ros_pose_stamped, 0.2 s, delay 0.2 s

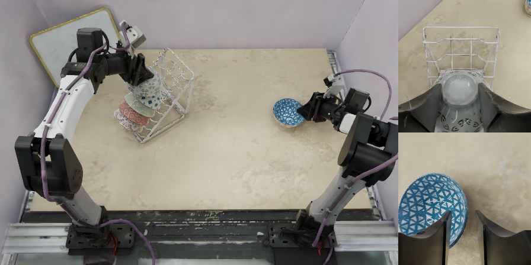R 432 -374 60, 76 42 -49, 30 -90 -32, 31. L 449 171 257, 55 -71 -43, -79 -62 1, 49. Camera -165 15 963, 48 -1 -87, 0 -100 1
right_pose: {position: {x: 0.4321, y: -0.3743, z: 0.0601}, orientation: {x: -0.860, y: -0.057, z: -0.459, w: 0.215}}
right_gripper: {position: 0.0314}
left_pose: {position: {x: 0.4489, y: 0.1712, z: 0.2573}, orientation: {x: 0.761, y: -0.366, z: 0.479, w: 0.239}}
left_gripper: {position: 0.0487}

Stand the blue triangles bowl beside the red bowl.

right_pose: {position: {x: 0.4455, y: -0.3716, z: 0.0528}, orientation: {x: -0.855, y: -0.056, z: -0.473, w: 0.205}}
right_gripper: {position: 0.0317}
left_pose: {position: {x: 0.4495, y: 0.1686, z: 0.2307}, orientation: {x: 0.767, y: -0.366, z: 0.473, w: 0.232}}
left_gripper: {position: 0.0066}
